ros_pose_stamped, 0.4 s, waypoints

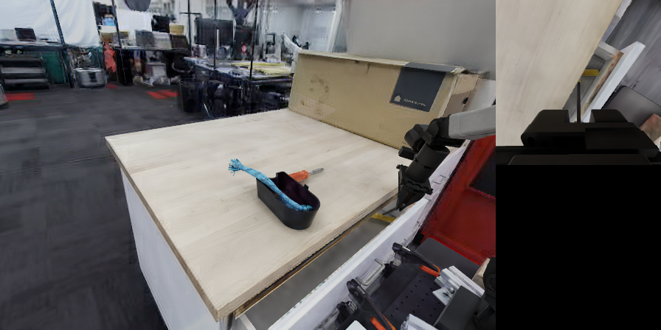R 269 -169 -20, 18 -8 -98, -85 -51 -12, 7. Camera 98 558 393, 69 -55 -48, -59 -80 8
pose: {position: {x: 0.2685, y: -0.1685, z: -0.0196}, orientation: {x: -0.864, y: 0.494, z: -0.097, w: 0.012}}
gripper: {position: 0.0066}

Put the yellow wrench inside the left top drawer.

pose: {position: {x: 0.2954, y: -0.1480, z: -0.0394}, orientation: {x: -0.752, y: 0.616, z: -0.234, w: 0.013}}
gripper: {position: 0.0000}
